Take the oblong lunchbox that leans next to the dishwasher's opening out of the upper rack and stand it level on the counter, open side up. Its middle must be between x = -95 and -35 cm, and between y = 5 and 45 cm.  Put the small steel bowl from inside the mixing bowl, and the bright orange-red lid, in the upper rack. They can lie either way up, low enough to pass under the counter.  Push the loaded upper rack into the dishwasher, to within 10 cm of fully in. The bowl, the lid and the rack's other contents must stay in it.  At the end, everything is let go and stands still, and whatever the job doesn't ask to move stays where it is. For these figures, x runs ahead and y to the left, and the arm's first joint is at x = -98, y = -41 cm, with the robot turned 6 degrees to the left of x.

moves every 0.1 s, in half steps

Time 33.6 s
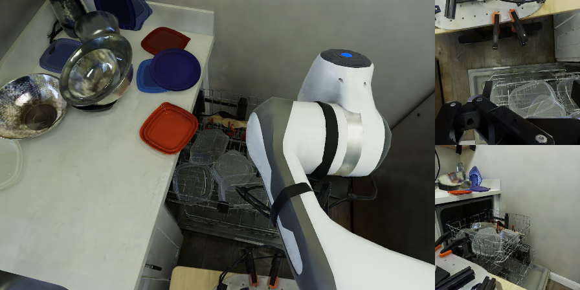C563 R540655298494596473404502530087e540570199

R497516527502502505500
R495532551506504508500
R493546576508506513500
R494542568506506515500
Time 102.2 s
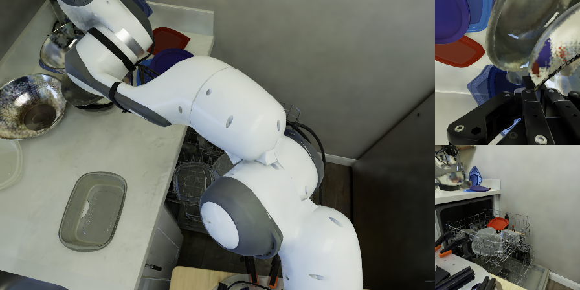C563 R426639410476579556403486478007e520598284

R586506479494498504493
R595506469494498504493
R597508457494498504493
R604510451494498504493
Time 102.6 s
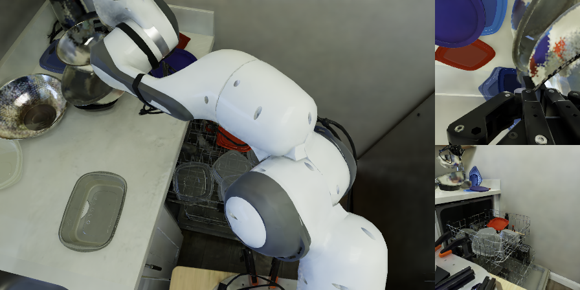C563 R438639410472580553404482477007e529593282

R588512452
R593512451496500501493
R595514450493500502493
R602516448493500502493
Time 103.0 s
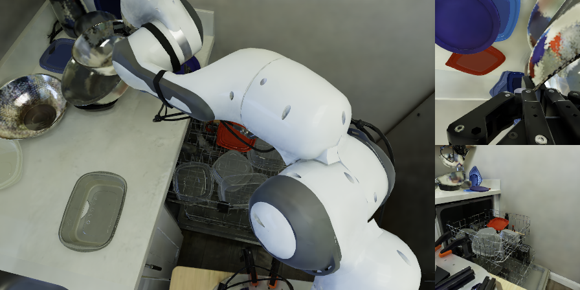C563 R449639408470581551405479477007e537586278

R590514455
R593516456496500501493
R594518454495500502493
R603520453495500502493
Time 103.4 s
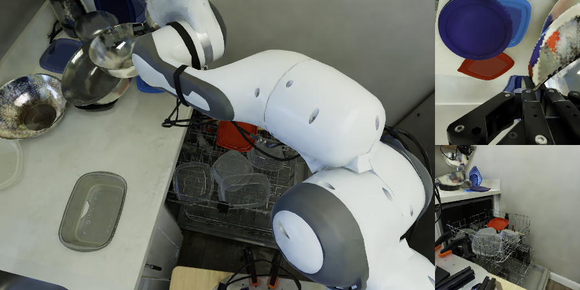C563 R461639405467581548406476476007e543582273

R590520459
R595524458496502501493
R593528456
R602532455495502502493
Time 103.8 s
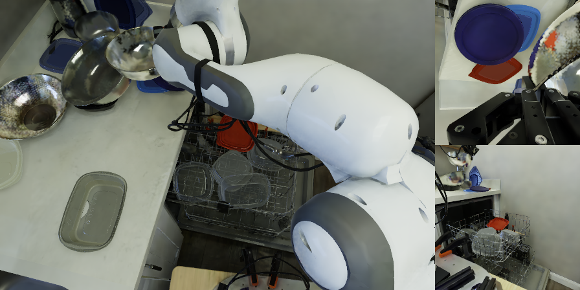C563 R472641403464581545407472476007e547578268

R590530461
R591538462496504499493
R592544460496504499493
R599548458494504500493
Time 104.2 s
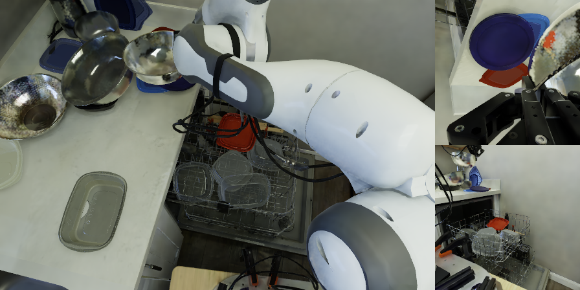C563 R484643401461581543408469475007e551576264

R586544464496506499493
R588548465497506497493e490478454
R588554465495506496493e491480459
R595562463494504498493
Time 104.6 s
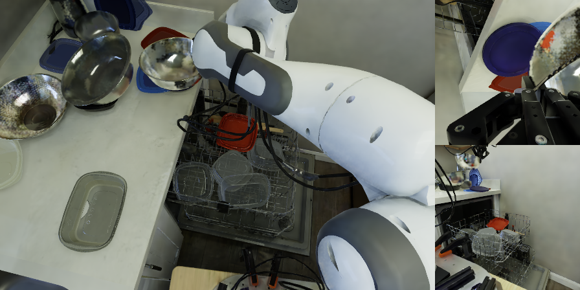C563 R494648399458581541409466475007e553575261

R586554466495506496493
R589560467495506496493
R588564467495506496493
R591570463494506498493
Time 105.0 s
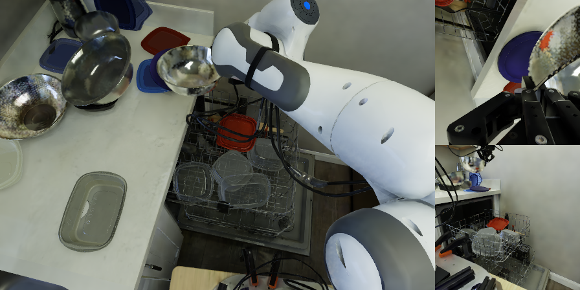C563 R505654397458581539410465476007e555574259

R577562467494506498493
R578564470494506498493
R578568470494506500493
R582576471493504502493
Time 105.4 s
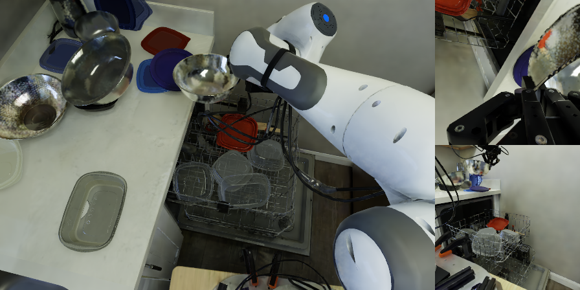C563 R515660395458582538410464477007e558574259

R569568473493504502493
R565574476493504502493
R563582477493504502493
R565590476493504502493
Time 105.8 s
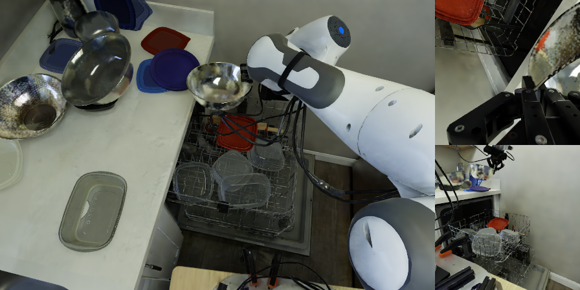C563 R524669394456582536410462477007e563576260

R556580477496504501493e522510510
R553588480496504501493
R546594482496504501493
R542604483496506501493
